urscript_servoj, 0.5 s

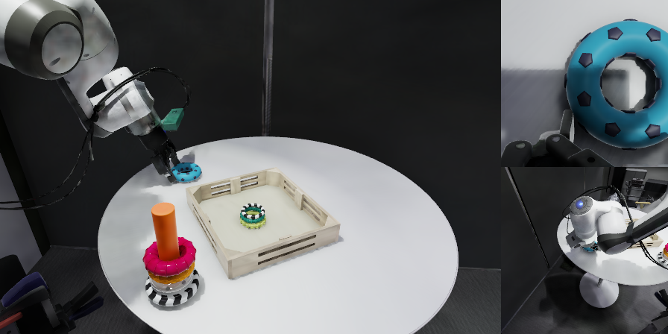R joints 14 57 23 -83 -57 130 -69, 654 320 7, 30 -29 -91, -69 -73 1, 88. Camera 187 -491 533, 61 63 -48, 72 -70 1
servoj([0.2451, 0.9981, 0.4024, -1.4469, -0.9997, 2.2719, -1.2063])
rq_move(0)

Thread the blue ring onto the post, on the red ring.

servoj([0.2359, 0.9891, 0.4055, -1.4587, -0.9985, 2.2781, -1.2118])
